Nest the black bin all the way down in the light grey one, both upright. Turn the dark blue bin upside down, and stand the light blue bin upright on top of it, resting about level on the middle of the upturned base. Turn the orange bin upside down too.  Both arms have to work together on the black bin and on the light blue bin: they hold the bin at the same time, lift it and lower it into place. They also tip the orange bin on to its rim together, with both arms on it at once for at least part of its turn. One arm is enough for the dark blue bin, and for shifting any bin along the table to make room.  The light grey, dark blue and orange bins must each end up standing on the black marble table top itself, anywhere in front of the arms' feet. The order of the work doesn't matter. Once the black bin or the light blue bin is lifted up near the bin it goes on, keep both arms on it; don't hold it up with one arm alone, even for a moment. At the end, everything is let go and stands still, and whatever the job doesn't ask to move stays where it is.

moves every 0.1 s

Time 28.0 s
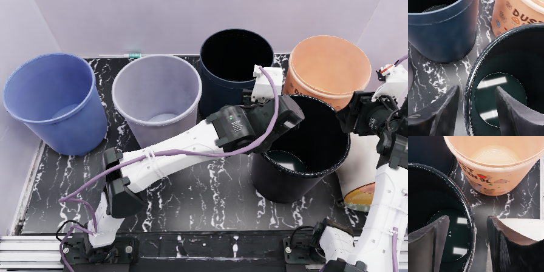C559 R586663365482545588598512514045 L533667366525547584597491477044

L492490507505495502500
R500498502 L494496505503497502500
R500498502 L497499503
R500498502 L499501501
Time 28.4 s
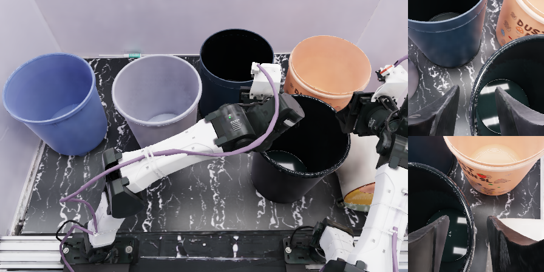C559 R586663365482544588598512514045 L532665367521544587598492480044

hold
L501502500
L501502500
L501502500
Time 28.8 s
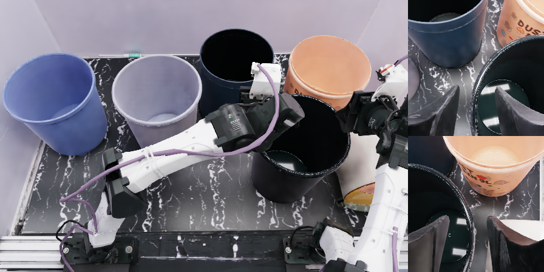C559 R586663366482544588598512514045 L532665367521544587598492480044

L501502499
hold
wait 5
R500513500 L501514499
R500525499 L501527499
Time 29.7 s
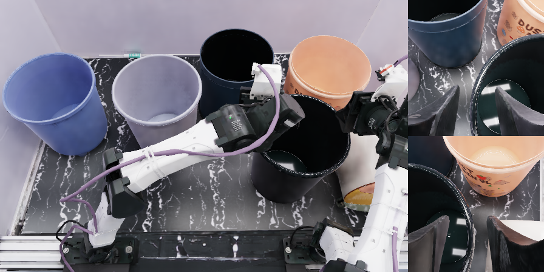C559 R586665366482544588598512514045 L532668367520545587598494480044

R500537499500500501492 L500538499499500500493
R500536499501500500492 L500531499501500497493
R501519501503500499460 L501505499502500492460
R501504503504500498463 L500498498502500493463
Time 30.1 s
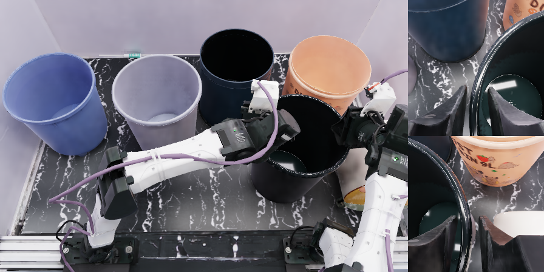C559 R586677365482547586598514513020 L532678367520546587598495480020

R502493504505500498476 L500498499501500496475
R499494502504498498487 L497501500500500499487
R497494502504497498487 L496500499500501500487
R497494502504496498488 L495500499500501500487
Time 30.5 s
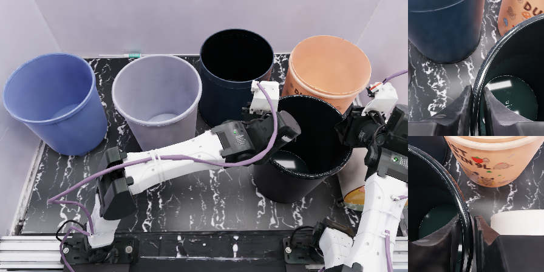C559 R587677365484547587598514510014 L533678366522544587598492480014

R496479501505496499490 L495484498501500501490
R496465500507496499490 L495469497502500502490
R494444498510495500490 L493447494506500503490
R491428495513495500490 L491429492510499503490
